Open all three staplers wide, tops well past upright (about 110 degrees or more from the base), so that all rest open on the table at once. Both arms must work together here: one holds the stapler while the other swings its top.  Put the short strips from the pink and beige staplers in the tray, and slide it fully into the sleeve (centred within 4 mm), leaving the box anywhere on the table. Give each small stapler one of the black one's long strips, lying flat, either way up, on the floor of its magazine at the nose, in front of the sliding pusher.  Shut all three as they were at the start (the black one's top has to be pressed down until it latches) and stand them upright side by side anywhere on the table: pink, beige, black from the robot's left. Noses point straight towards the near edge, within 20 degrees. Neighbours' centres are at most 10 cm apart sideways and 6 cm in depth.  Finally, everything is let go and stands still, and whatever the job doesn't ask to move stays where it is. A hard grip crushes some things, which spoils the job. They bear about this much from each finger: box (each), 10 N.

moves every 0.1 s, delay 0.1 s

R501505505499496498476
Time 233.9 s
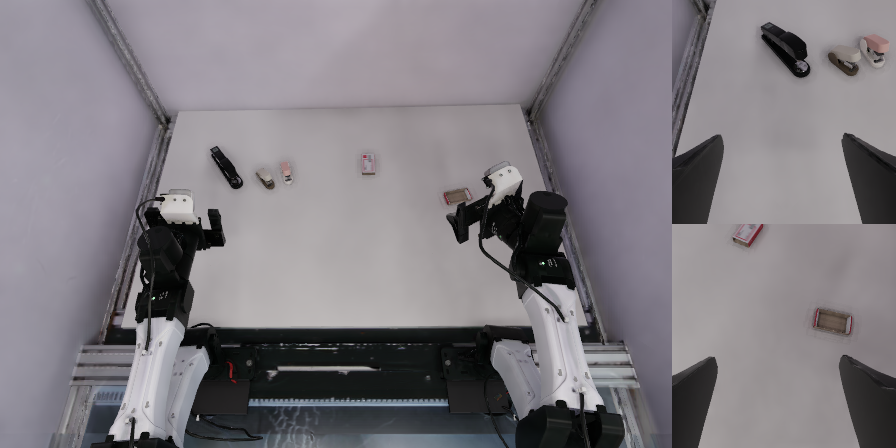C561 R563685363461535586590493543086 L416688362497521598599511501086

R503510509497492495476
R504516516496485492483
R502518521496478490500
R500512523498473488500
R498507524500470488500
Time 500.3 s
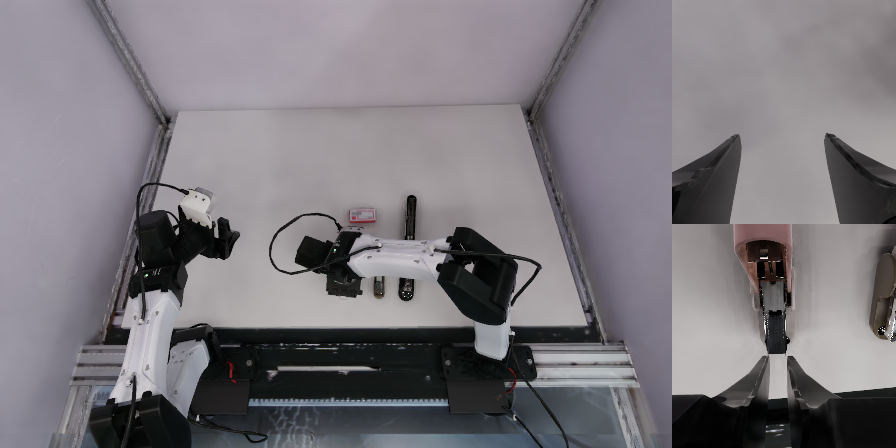C561 R496730332504595530599500487008 L429698360538543582591500458059

R498499506
R498499506
R498499506
R498499506
R497499504
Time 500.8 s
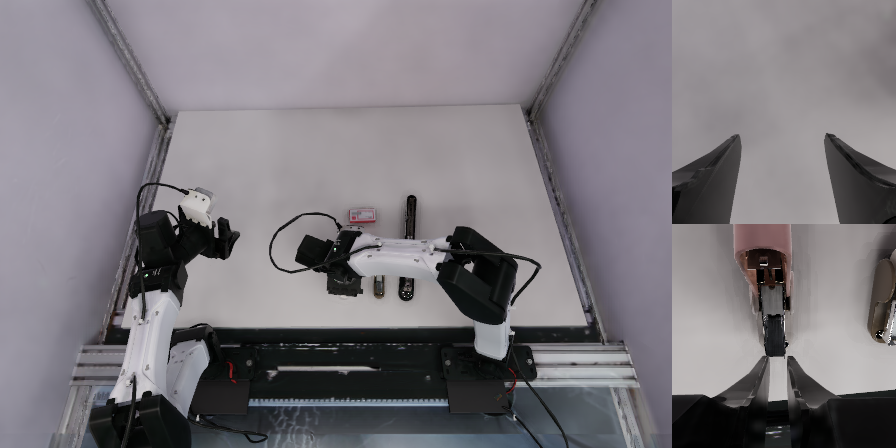C561 R497730332504595530599499488008 L429698360538543582591500458059

R497499502
R497498501
R498498500
hold
hold
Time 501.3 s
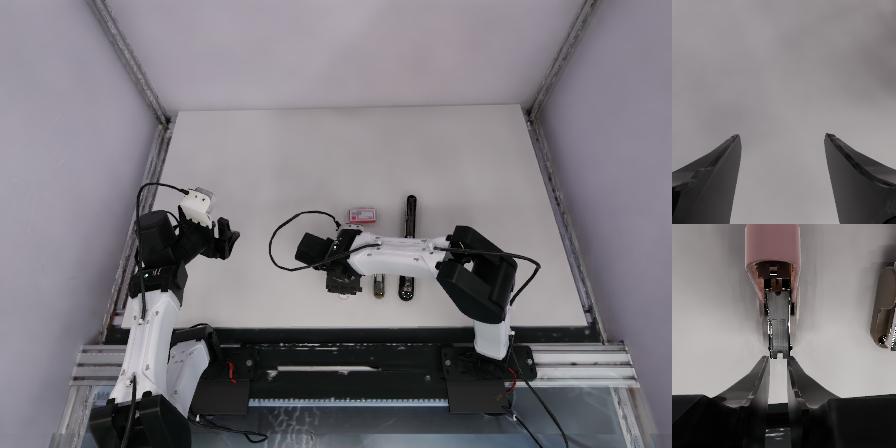C561 R496730333503595531599500489008 L429698360538543582591500458059

hold
R500491499 L507503496501500500495
R500483498 L515506492501499499495
R502475505496500500537 L525511486501497499500
R506471511491501500537 L532515483500494499500
R508476509490500500527 L521512489500491499500
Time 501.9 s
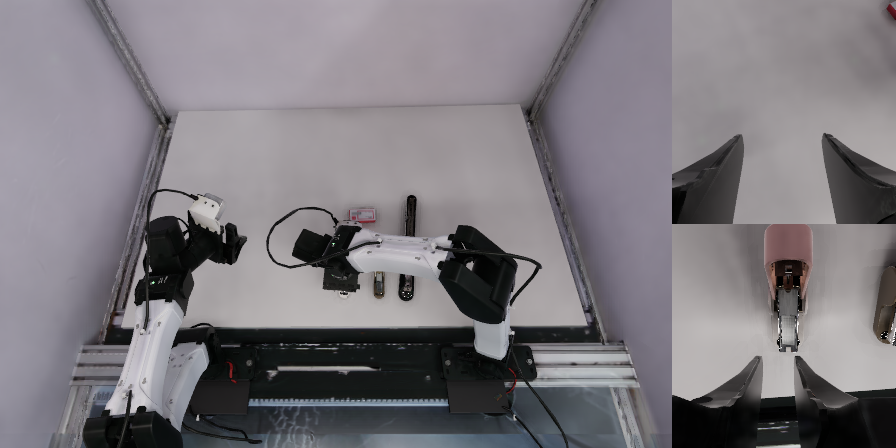C561 R494724336502595531599502488043 L438701355542542580589501454055

R511484512485500500500 L517513491500487499500
R512493510479497499500 L514514492500484499500
R509496507478496499500 L515514492501485499500
R508496510476496500500 L519513490502485498500
R509494508474496500500 L517511493503482498500
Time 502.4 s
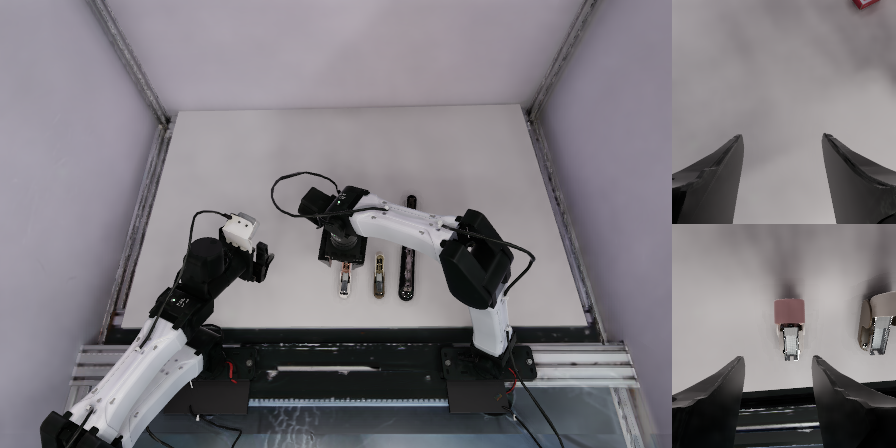C561 R496719346501598519599502485045 L450706348541544580589501454055

R507493504476496501500 L514510495503481498500
R507493501477496501500 L517509494504482497500
R509494496478496501500 L516511495504480497500
R507493493480497500500 L514508496505481496500
R505495488484497501500 L519507494505482495500
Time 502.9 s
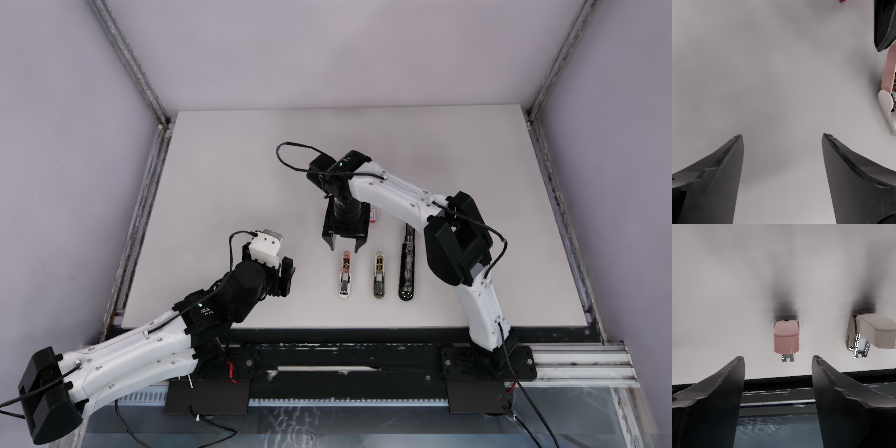C561 R497717356499600499599501486045 L464712340535544583591503460055

R505497485487498500500 L520506495506481494500
R504497482490498500500 L519502496506482493500
R501497485492499501500 L526498494507484492500
R500498487493499501500 L531492495508483490500
R500498489493500501500 L530491496507484490500
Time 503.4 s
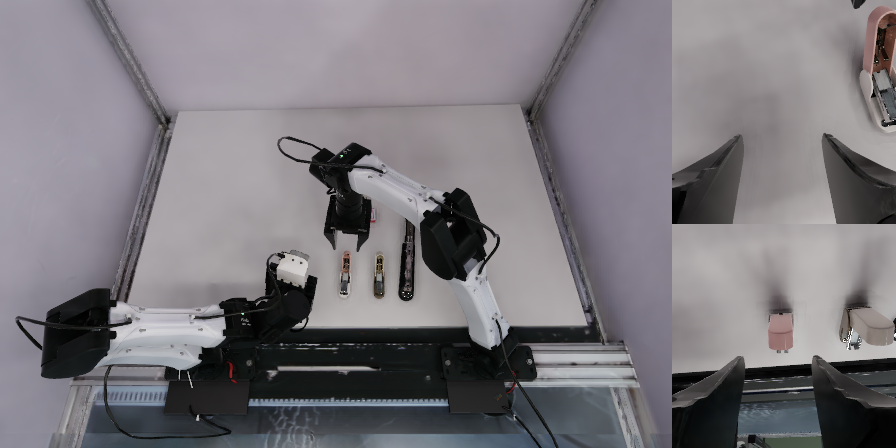C561 R498716355500600494599500488045 L472720335526545586595507468055

R500498490494500501500 L531496492507486491500
R499499493496500501500 L526499492506486493500
R499500496 L522501492506487496500
L519501492506488497500
L513500495506489498500
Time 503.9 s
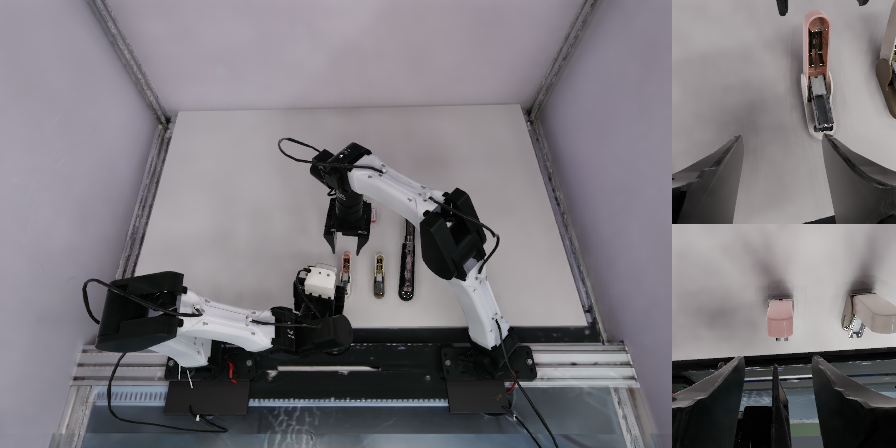C561 R498715352498599488599500488045 L487722329520542588597500477055

L509498496507490499500
L506498498507492501500
L502496500507493501500
L500495501507494502500
L500495502507495502500
